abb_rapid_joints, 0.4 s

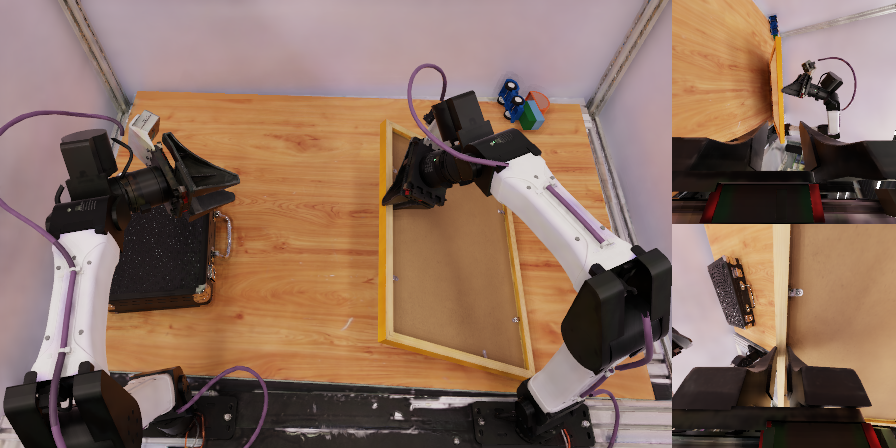R joints 25 94 86 -46 -21 40, 329 -62 205, 34 56 -76, -3 -80 -60, 15. L joints 12 66 61 -30 61 -44, 286 200 301, 56 -78 -27, -5 -36 93, 51. Camera -171 12 950, 51 3 -86, 2 -100 -2
T_ROB_R: MoveAbsJ [25.3,94.4,85.9,-46.1,-21.1,40.0], vmax, fine, tool0;
T_ROB_R: g_MoveTo 14.9;
T_ROB_L: MoveAbsJ [11.8,66.1,61.3,-30.3,61.5,-43.9], vmax, fine, tool0;
T_ROB_L: g_MoveTo 50.5;

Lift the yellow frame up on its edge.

T_ROB_R: MoveAbsJ [25.4,91.9,89.0,-40.0,-29.2,48.7], vmax, fine, tool0;
T_ROB_R: g_MoveTo 0.0;
T_ROB_L: MoveAbsJ [12.8,67.4,63.0,-25.7,65.1,-49.7], vmax, fine, tool0;
T_ROB_L: g_MoveTo 50.7;
